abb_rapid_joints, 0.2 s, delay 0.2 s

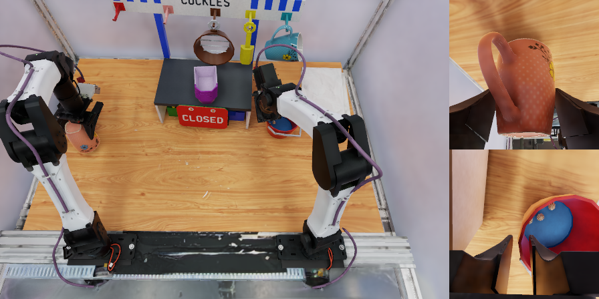R joints 19 108 78 -31 13 6, 417 -195 69, 51 -5 -86, 13 -98 14, 22. L joints 15 123 105 -78 -2 24, 341 417 85, -13 1 -99, -17 -99 1, 76. Camera -112 -39 855, 46 -1 -89, 0 -100 2
T_ROB_R: MoveAbsJ [19.2,108.0,78.2,-31.3,13.1,6.5], vmax, fine, tool0;
T_ROB_R: g_MoveTo 21.8;
T_ROB_L: MoveAbsJ [14.6,122.9,105.4,-78.4,-2.4,24.3], vmax, fine, tool0;
T_ROB_L: g_MoveTo 75.7;

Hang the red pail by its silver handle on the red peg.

T_ROB_R: g_MoveTo 18.5;
T_ROB_L: MoveAbsJ [14.6,122.3,105.8,-78.8,-2.2,24.5], vmax, fine, tool0;
T_ROB_L: g_MoveTo 57.6;
